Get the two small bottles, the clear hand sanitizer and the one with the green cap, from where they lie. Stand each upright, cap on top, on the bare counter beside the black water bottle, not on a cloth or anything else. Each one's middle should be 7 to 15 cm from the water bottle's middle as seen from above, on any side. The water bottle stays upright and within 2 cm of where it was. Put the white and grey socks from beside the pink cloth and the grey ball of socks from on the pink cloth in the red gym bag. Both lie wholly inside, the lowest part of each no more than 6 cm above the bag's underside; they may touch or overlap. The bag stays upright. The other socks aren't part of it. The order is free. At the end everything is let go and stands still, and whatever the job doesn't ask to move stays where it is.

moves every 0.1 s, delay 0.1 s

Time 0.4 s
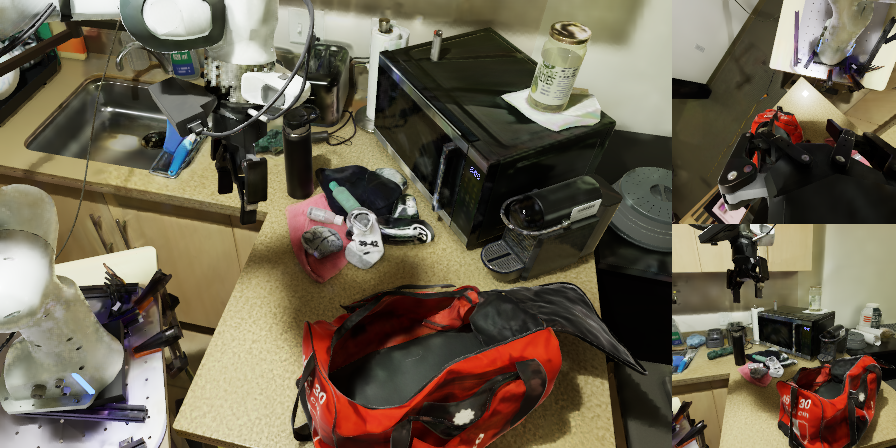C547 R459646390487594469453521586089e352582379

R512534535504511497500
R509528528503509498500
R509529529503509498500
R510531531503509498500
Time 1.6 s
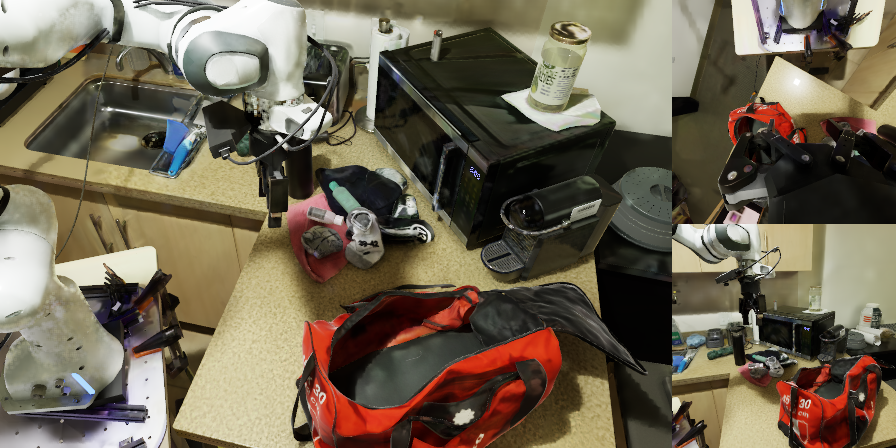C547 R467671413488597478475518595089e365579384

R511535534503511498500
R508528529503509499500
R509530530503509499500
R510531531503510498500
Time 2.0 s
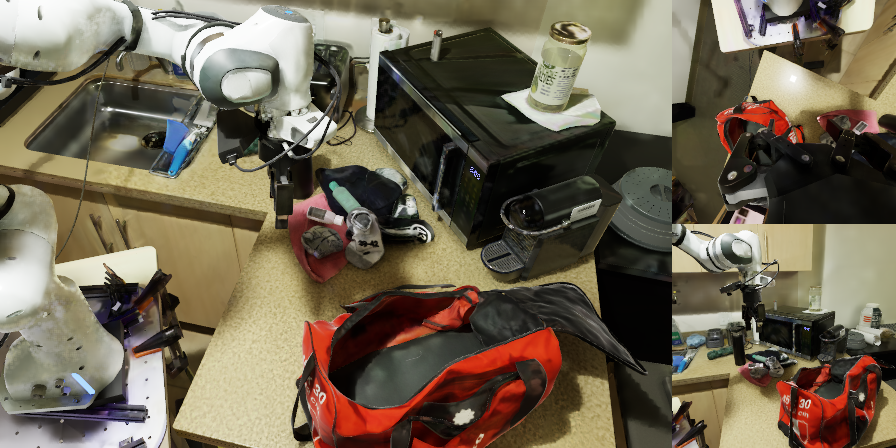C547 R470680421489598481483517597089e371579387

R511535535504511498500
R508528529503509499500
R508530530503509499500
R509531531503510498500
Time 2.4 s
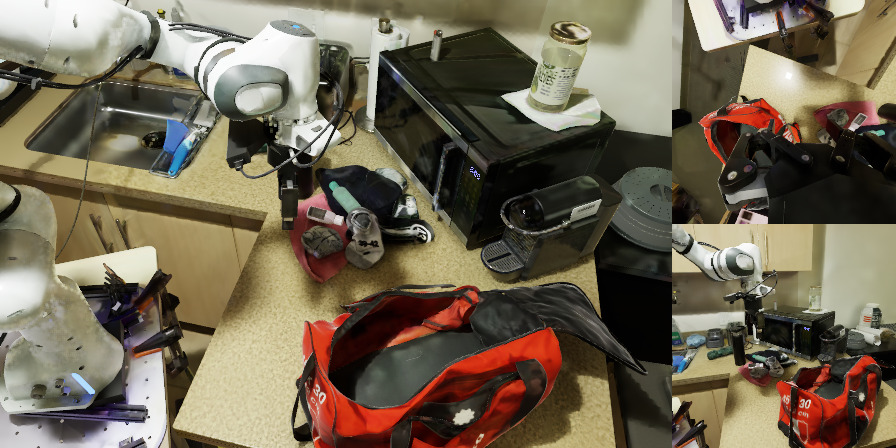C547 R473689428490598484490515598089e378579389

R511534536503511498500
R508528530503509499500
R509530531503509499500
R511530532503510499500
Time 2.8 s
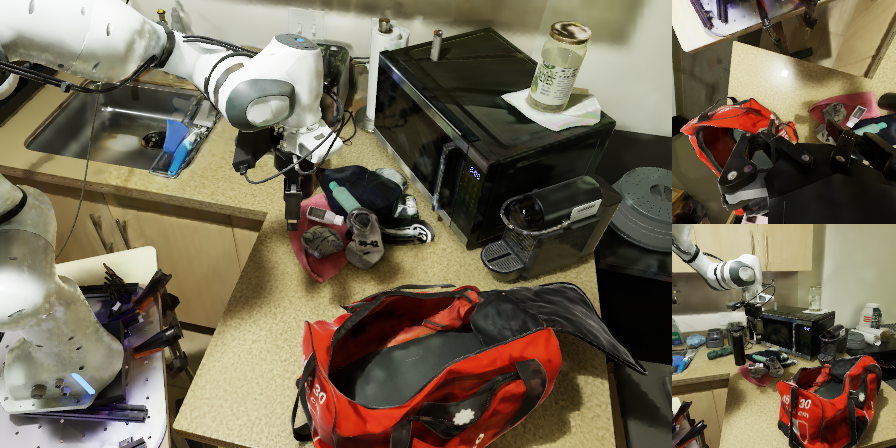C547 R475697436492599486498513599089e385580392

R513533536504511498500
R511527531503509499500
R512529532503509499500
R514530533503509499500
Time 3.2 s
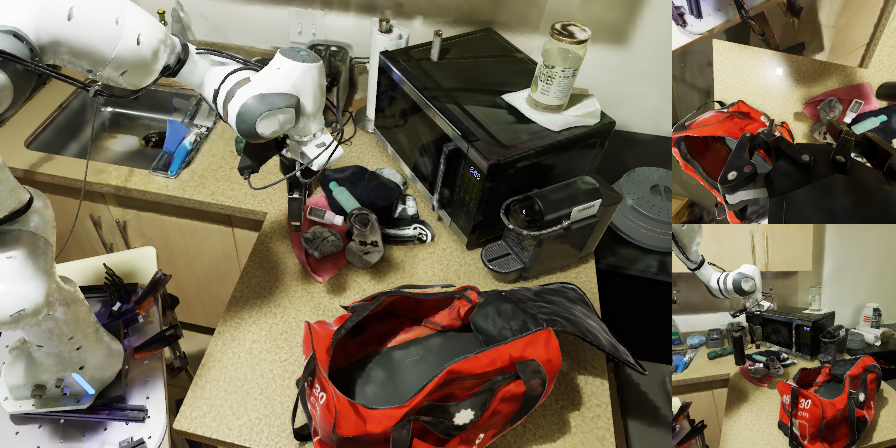C547 R477706444493599490506511599089e392581395

R516533536503510498500
R513527530502508499500
R514529530502509499500
R516531531501509498500
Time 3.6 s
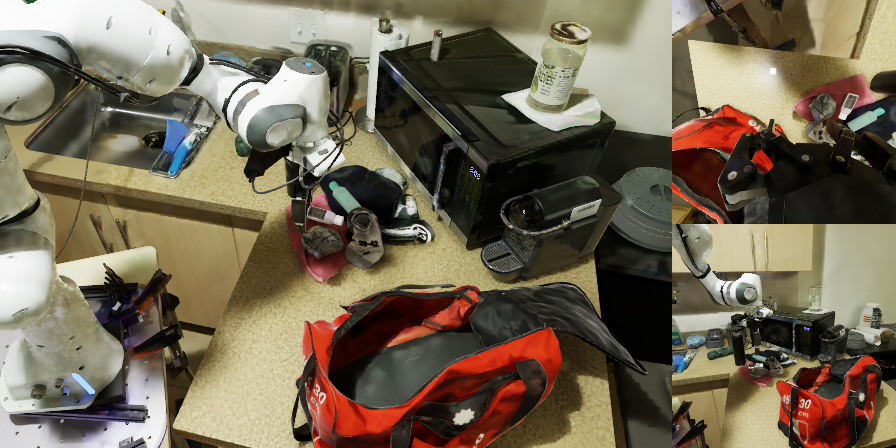C547 R479714452493600494514507599089e400584399

R517534534501510497500
R515529528501508498500
R515531529501508498500
R517532530501508497500
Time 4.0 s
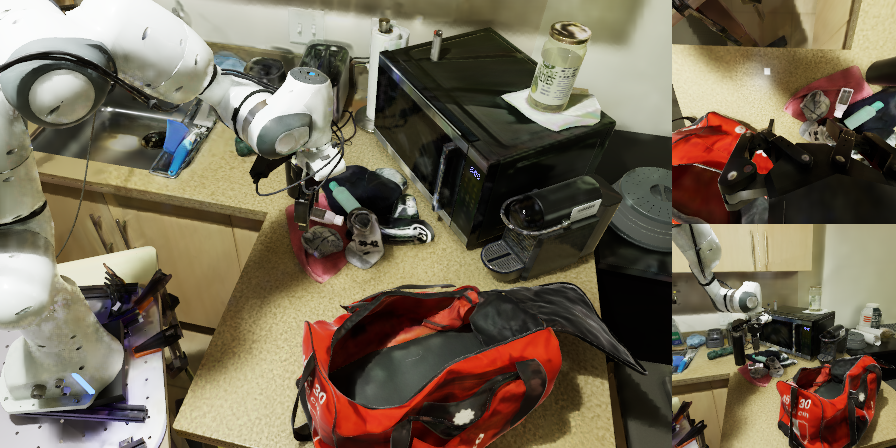C547 R481723460495600496522505597089e407588403

R518533532501509497500
R516529527500508497500
R516527524500507497500
R516524520500506497500
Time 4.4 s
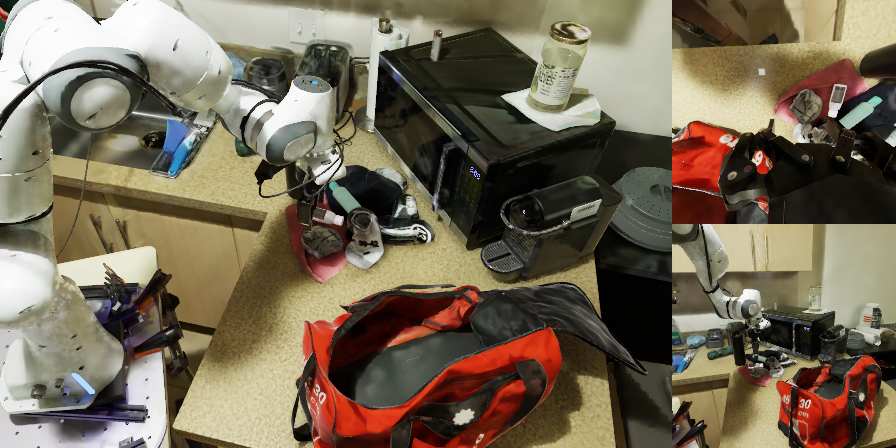C547 R483731468496600499529502596089e414593407

R516521518500506497500
R514518516500505498500
R513515513499505498500
R512513511499504498500
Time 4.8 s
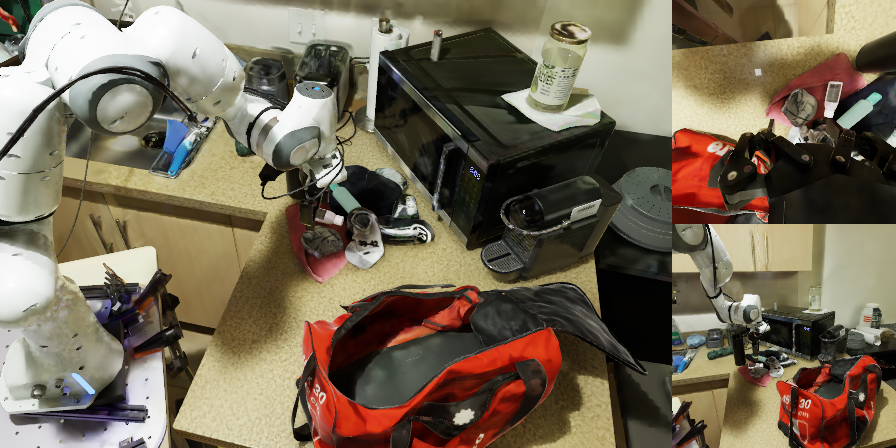C547 R485736472497600500533501594089e418596410

R512511509499504498500
R511511509499503498500
R511510508499503498500
R511510508499503497500
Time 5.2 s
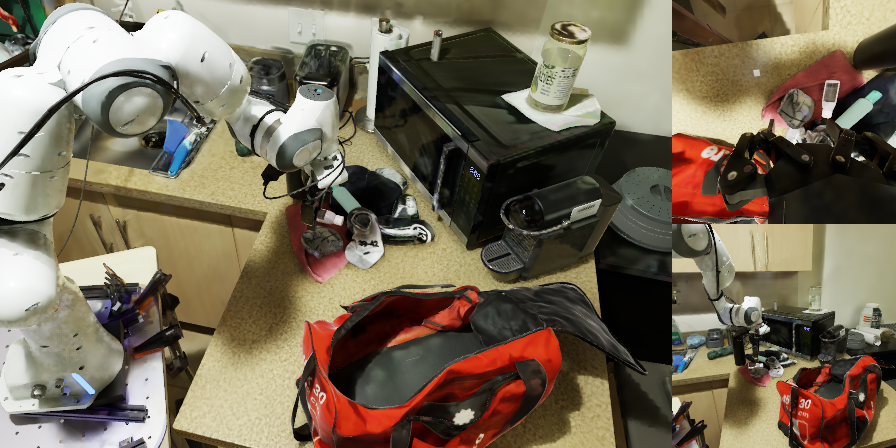C547 R486738475498600500535501594089e419599412

R510508506499502497500
R509506504499502498500
R508504503
R508503502
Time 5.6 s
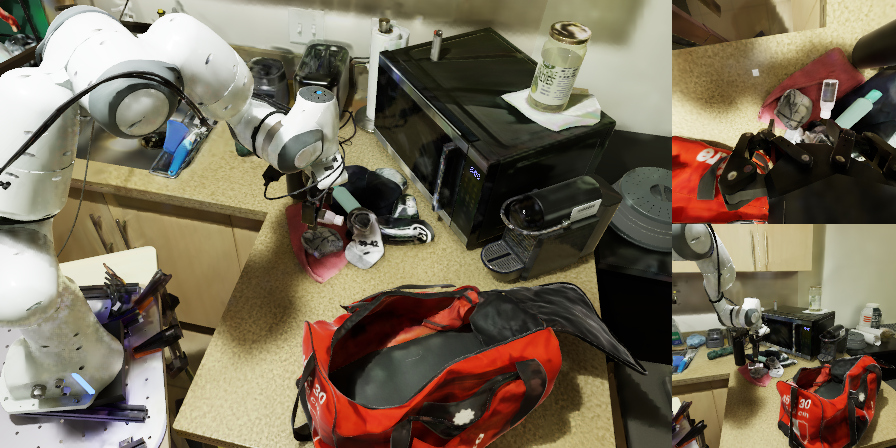C547 R486740476498600500536500593089e420600413

R508503501
R507503501
R506503501
R504502501
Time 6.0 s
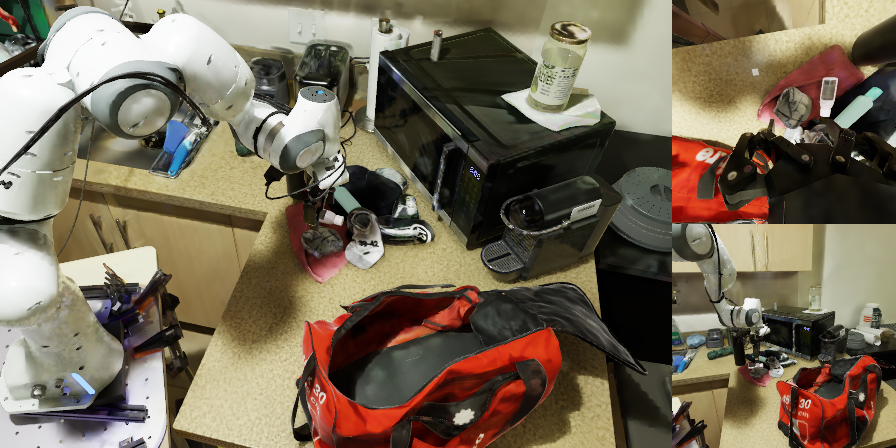C547 R488740476499600500537500593089e421600413

R502501501
hold
hold
hold
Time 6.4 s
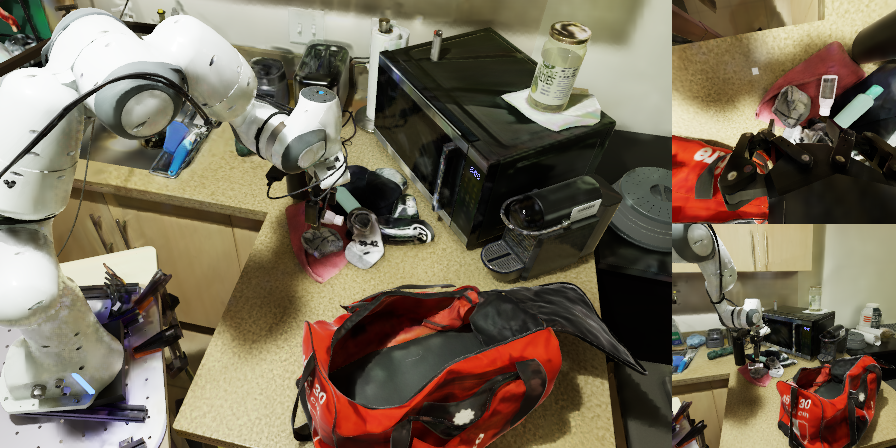C547 R488741477500600500538500593089e421601414

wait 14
R499503498500507500500
R499508497500515500500
R498512496500521500500
R497515497500524500500
R497526500501522500500
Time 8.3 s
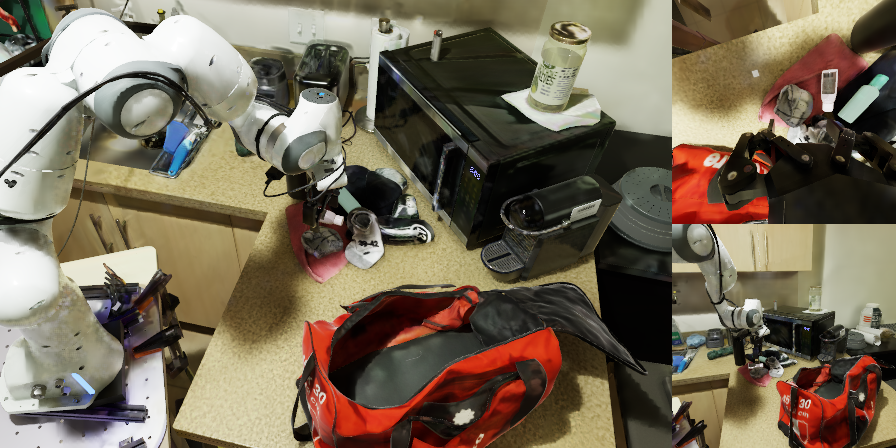C547 R489742475500600498552502585089e422602415

R498536502502519500500
R498543504503513500500
R499544504503508500500
R500539505503505500500
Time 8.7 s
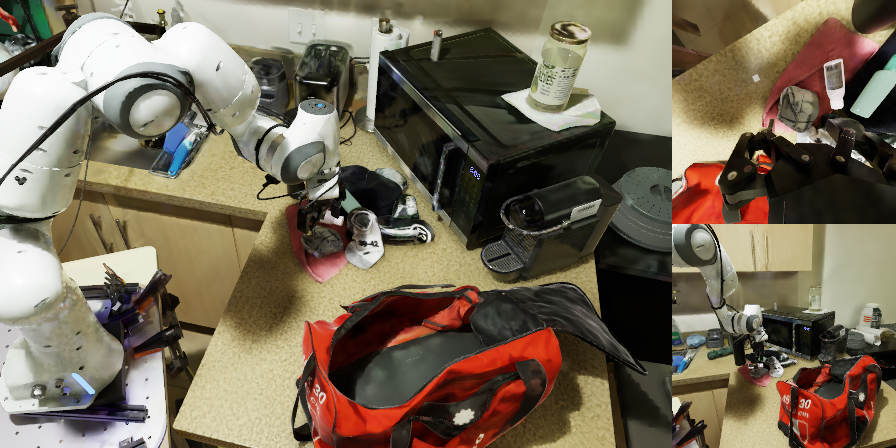C547 R488751473500600498563502578089e423605418

R502531506502504500500
R504524507502503500500
R505519508502502500500
R505517509503502500500
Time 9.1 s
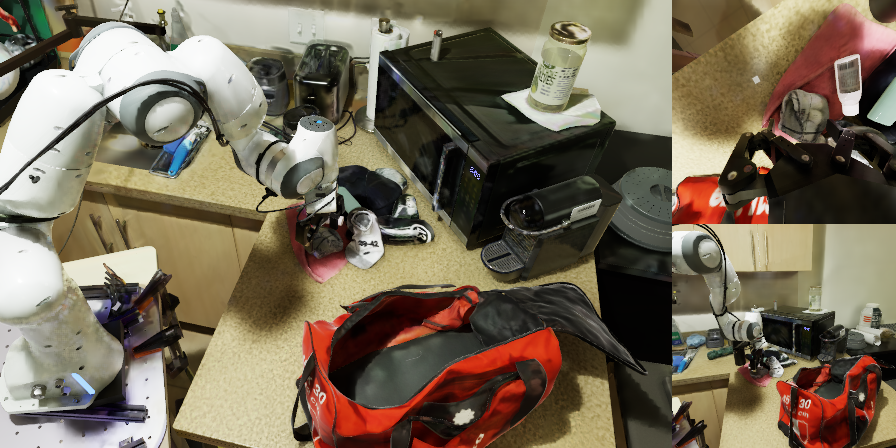C547 R487758473499600498564502577089e426609420

R505517508503502500500
R504517508502502499500
R504515507502502499500
R504514507
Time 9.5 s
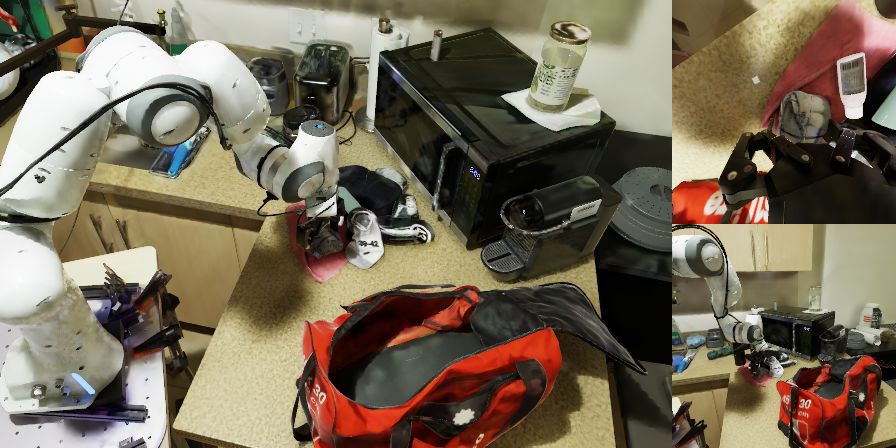C547 R487761473499600498564502577089e427611421

R504514507
R504512506
R504511506
R504509506
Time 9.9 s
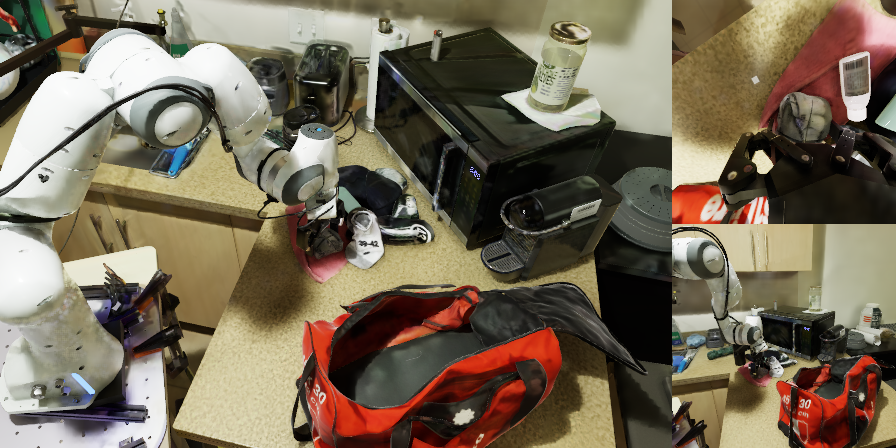C547 R487762473500600498564502576089e428612422

R504508506
R504507506
R504506506
R503506506
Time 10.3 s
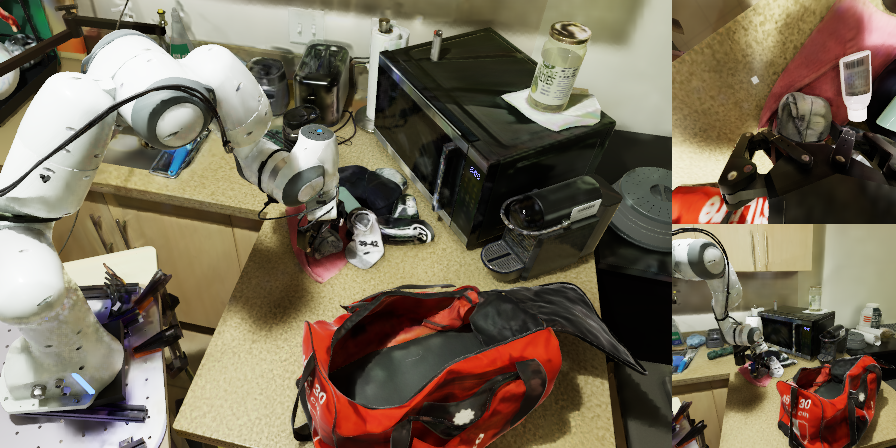C547 R488763474500600498565501576089e428613422

R502505504
R501503503
hold
hold
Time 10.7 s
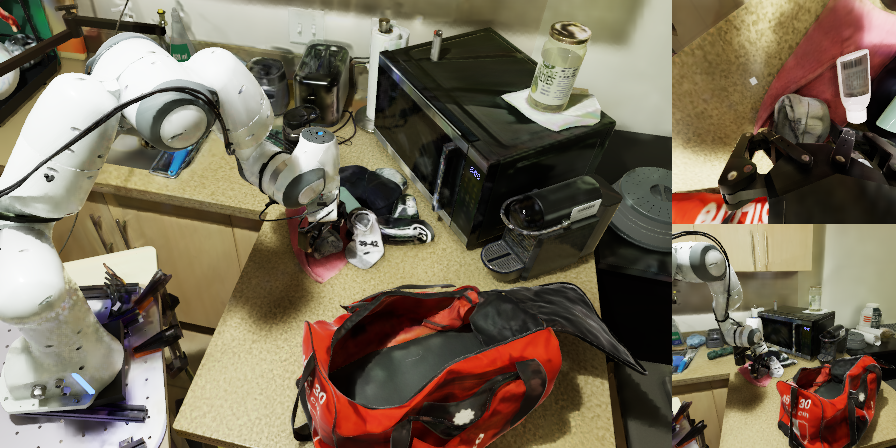C547 R488765475500600499566500575089e429614423

R500498500
R499498499
R499498499
R499498499
R499498499
R499498499
R499498499
R499498499
R499498499
R499498499
R499498499
R499498499
R499498499
R498499499
R498499498
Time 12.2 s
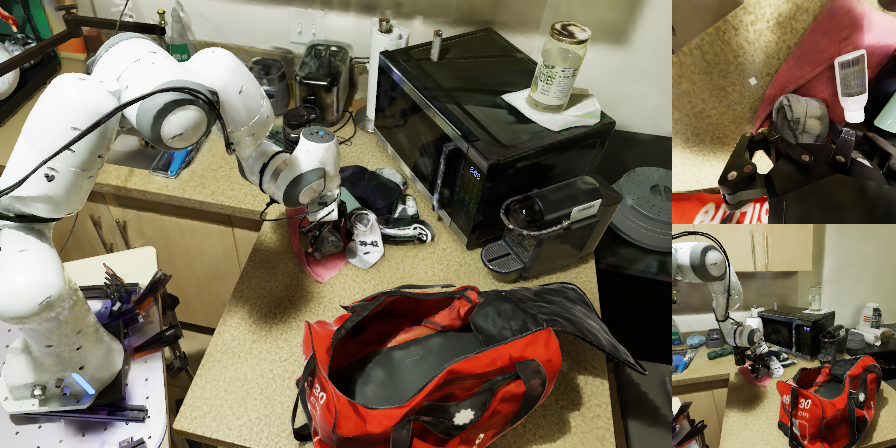C547 R488764475500600500566500576089e429614423

R498500498
R498500498
R498500498
hold
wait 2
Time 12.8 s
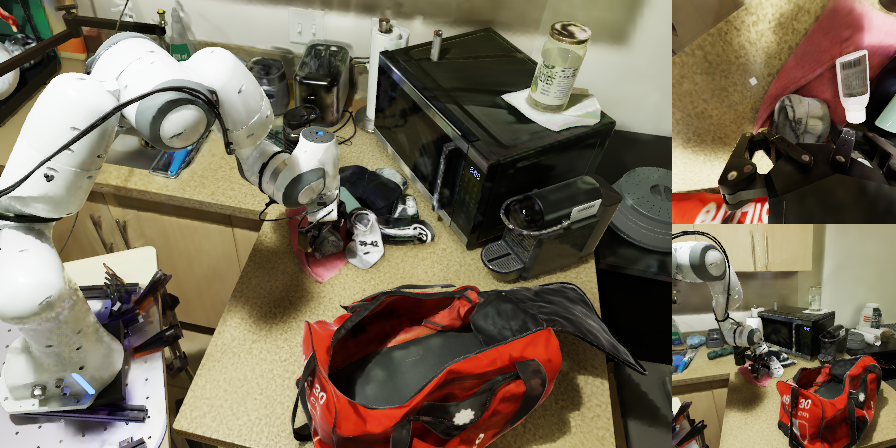C547 R488764475500600500566500576089e428614423

hold
hold
R500500500500500501460
R500500500500500501460
R500500500500500501460
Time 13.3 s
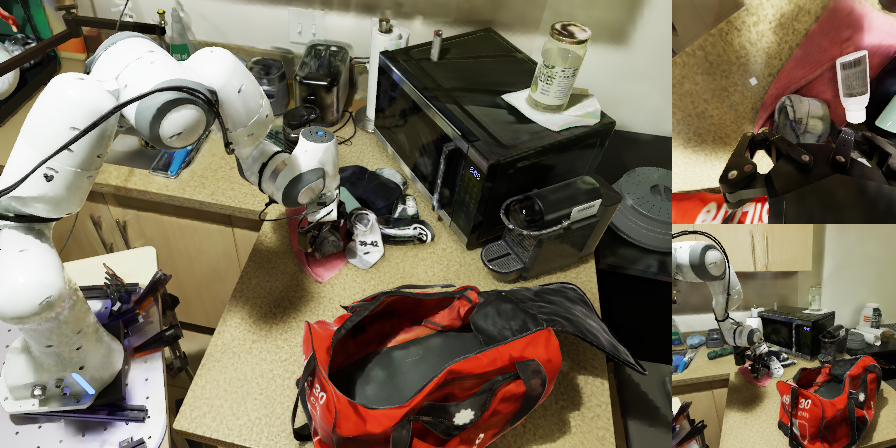C547 R488764475500600500566500576077e428614423

R500500500500500500460
R500502499500500501460
R500502500500500500460
R500502500500500500460
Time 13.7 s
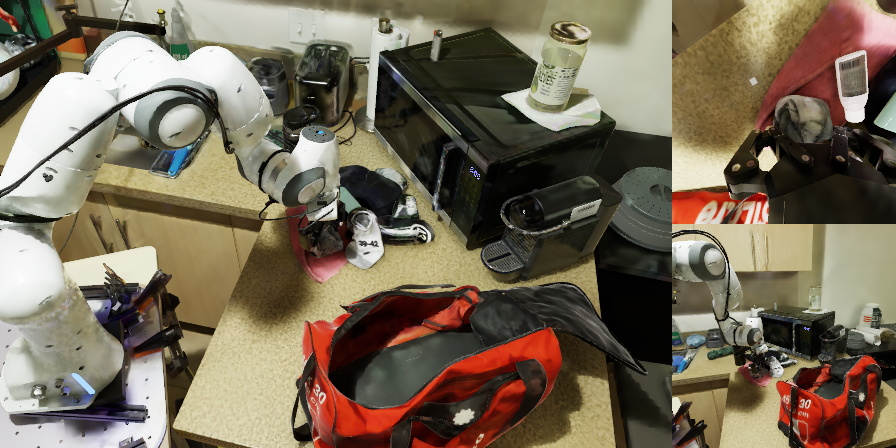C547 R488764475500600500566500576072e428614423

R500502501
R500502501
R500502501
R500502501
R500502501
R500502501
R500502501
R501502501
R501501501
R501501501
R501501501
R501501502
R501501502
R501501502
R501501502
R501501502
R501501502
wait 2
R501493501
R501485501
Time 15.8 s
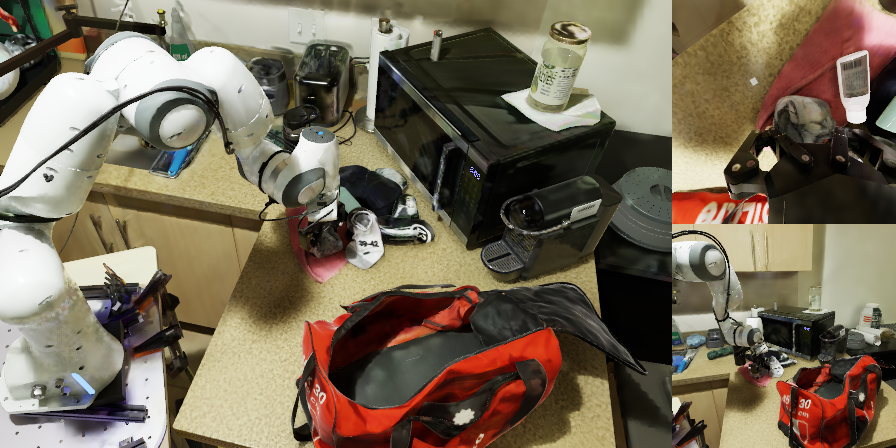C547 R488764475500600500565501576072e428613422

R501462500500498500490
R501440498500496500490
R505422487499490501490
R507411476499484501490
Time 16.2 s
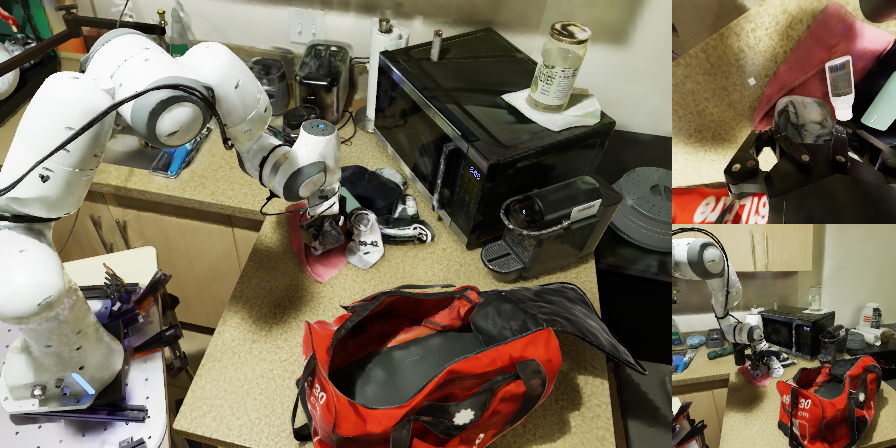C547 R490756477501600501563499578072e426610420

R502431474499487501490
R505442460499485502490
R507452451498483502490
R511460447498483503490
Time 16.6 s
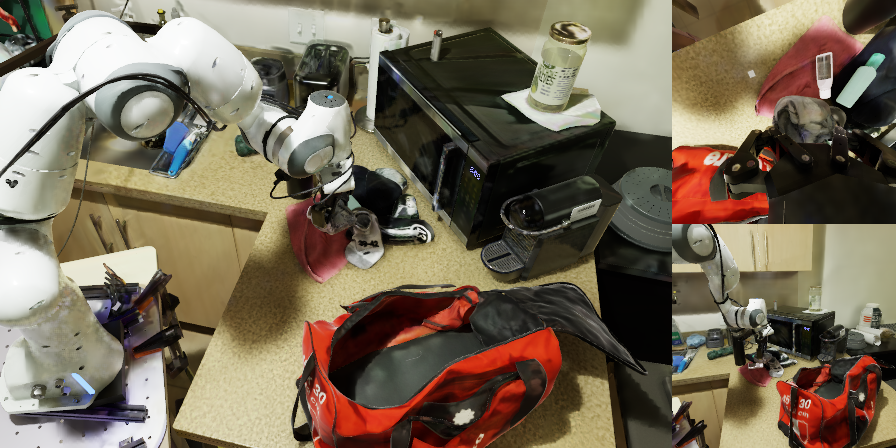C547 R496738470502600501550499587072e422601412

R513463448499485503490
R511466452499486503490
R502474466500490503490
R502475468500490503490
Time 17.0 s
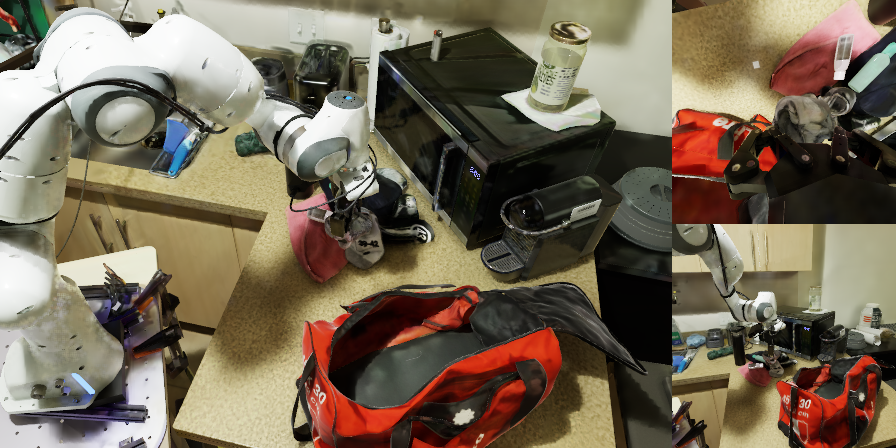C547 R505730456502600499537500593072e421597405

R503475467500490503490
R507473462500488502490
R504476469500491502490
R506476468500491502490
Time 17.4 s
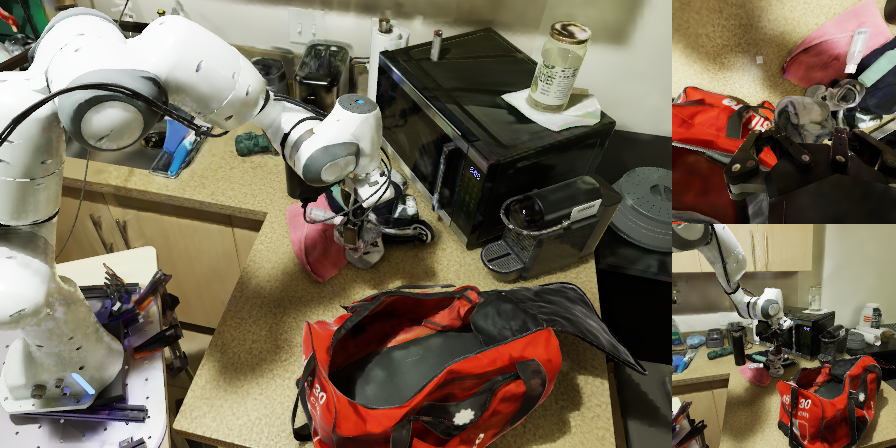C547 R510726447502600499528500596072e420595401

R507477467500490503490
R511476463500488503490
R508479470501491503490
R511480469501491503490
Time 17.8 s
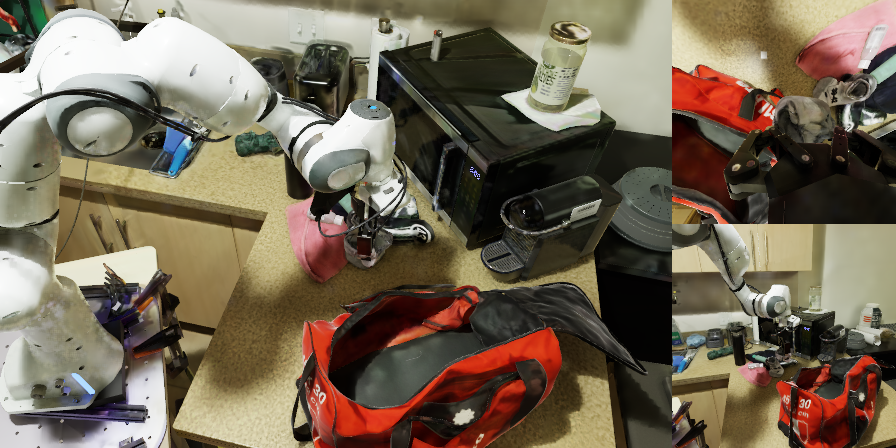C547 R515723438502600499518501598072e420595398

R512481468501490503490
R515481464501488503490
R511483471501491502490
R512486470501491502490
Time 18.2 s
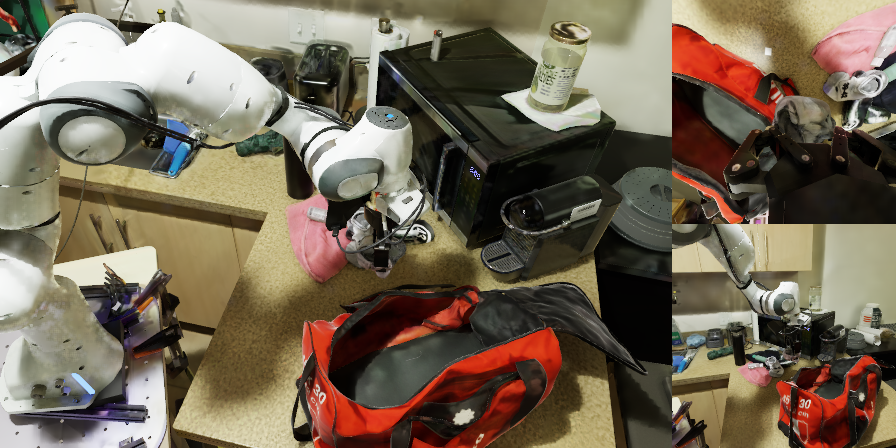C547 R521720428502600499508501600072e421595394

R514489469501490503490
R517490464501488503490
R514491471501491503490
R517493470501491503490
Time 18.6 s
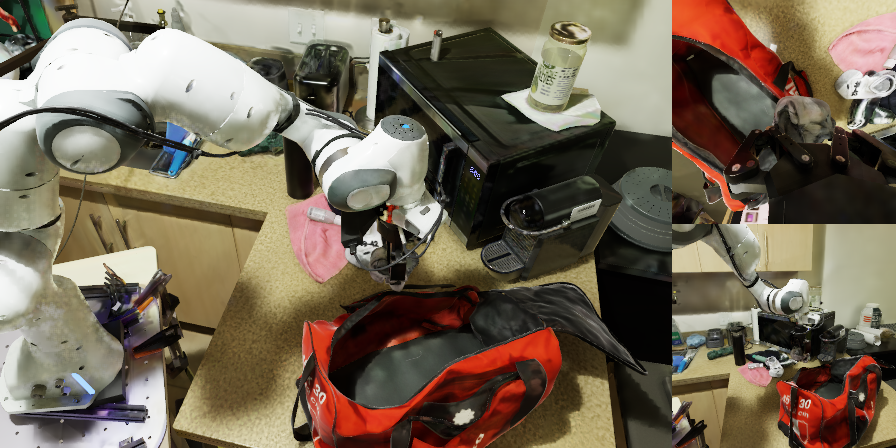C547 R526718418502600499498501600072e423595391

R518494469501490503490
R522494465501488503490
R517494472501491502490
R518500471501490502490
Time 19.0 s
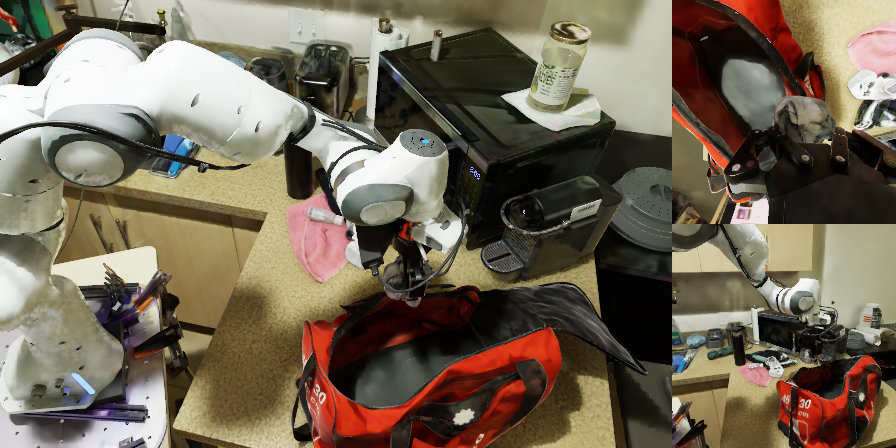C547 R532717408502600499489501599072e426597388

R518505470501488502490
R520509467501485503490
R516507474501489503490
R512517481501490502490
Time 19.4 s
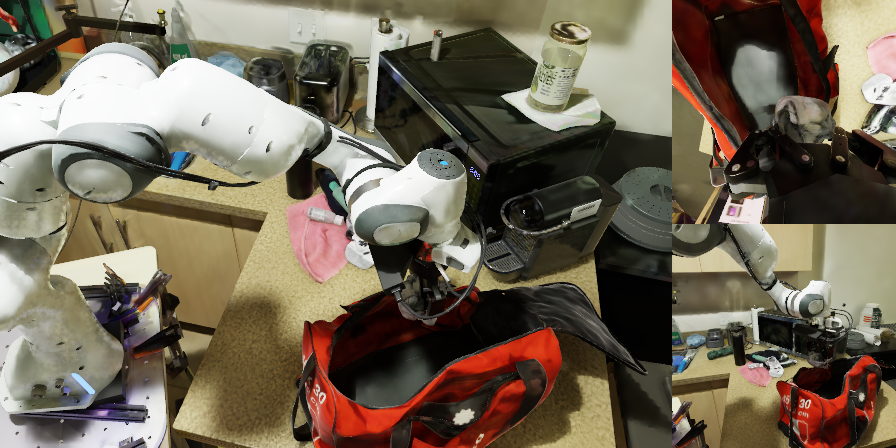C547 R538721399502600499477501597072e430601385

R508527489500489502490
R506536493500487502490
R506527495500490501490
R507530495500494500490
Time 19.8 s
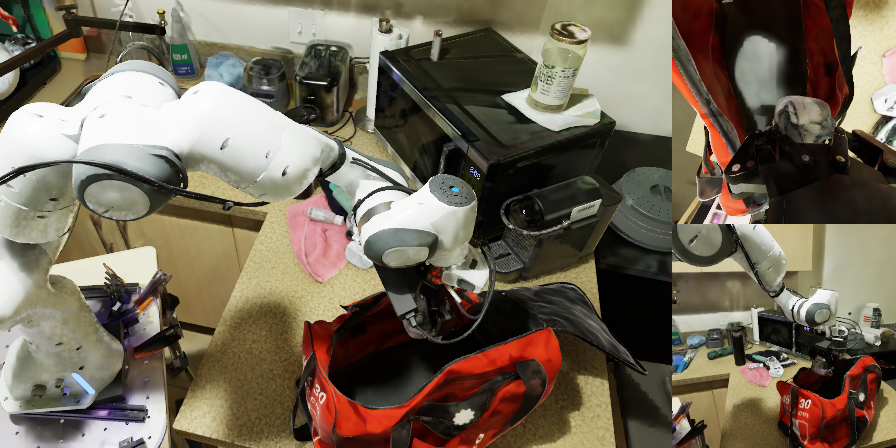C547 R538731397499600500467500595072e435606383

R507532495499497499490
R506537495
R505529495
R505530495498498499490
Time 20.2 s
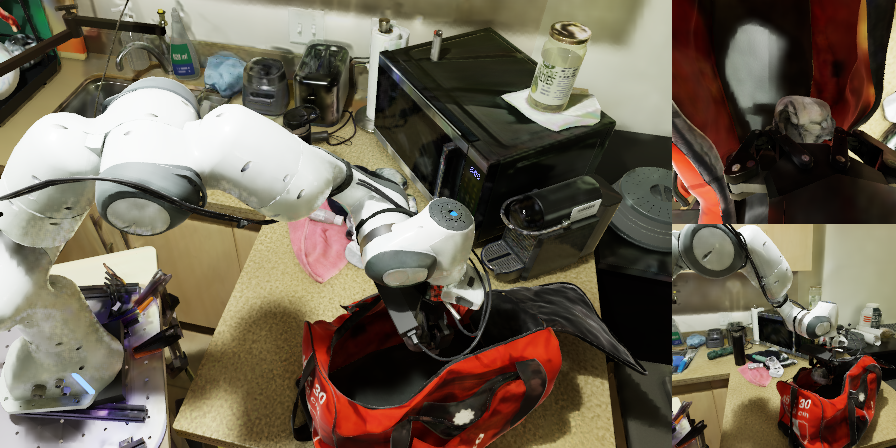C547 R539742397499600501466498594072e439612383

R506528495498498499490
R506527495498498498490
R506525495498498498490
R506520495497498498490
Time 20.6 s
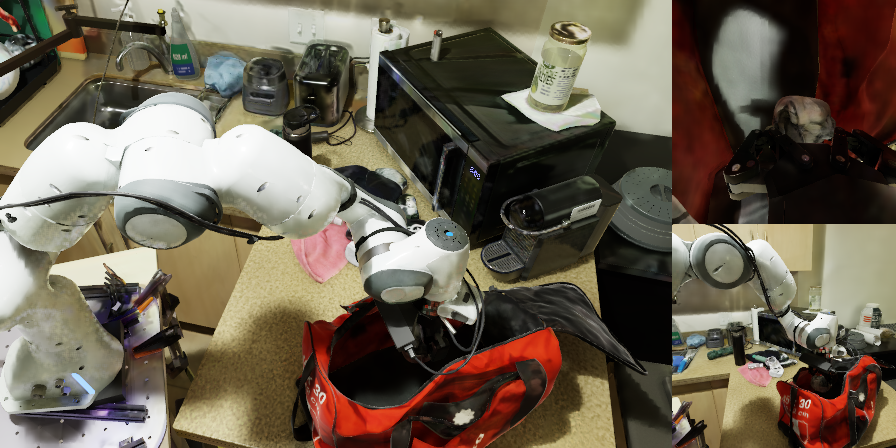C547 R539752397499600502467498594072e443617383

R506510495497498499490
R507506495497498499490
R507504495497498499490
R506504495497498498490
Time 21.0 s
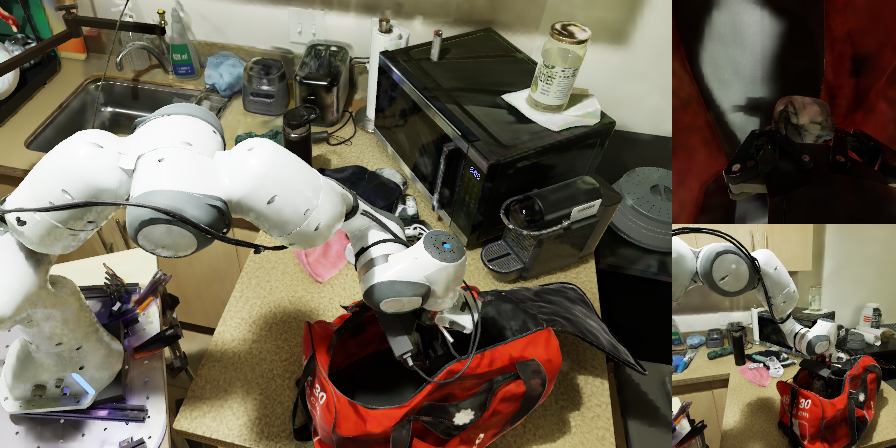C547 R539757397499600502466497594072e445621383

R505505494497498498490
R505506494497498498490
R505505494497498499490
R505504495497498499490
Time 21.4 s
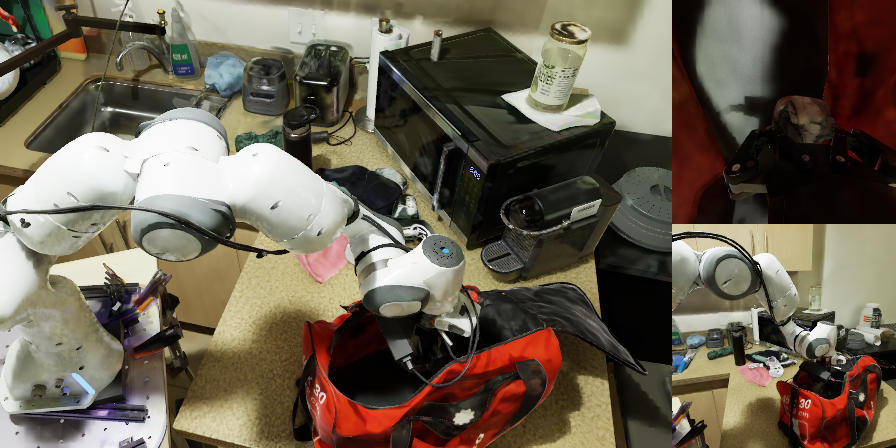C547 R539760397499600502466497594072e446622383

R505501495497498499490
R505498495497498499490
R505496495497498498490
R505495495497498498490
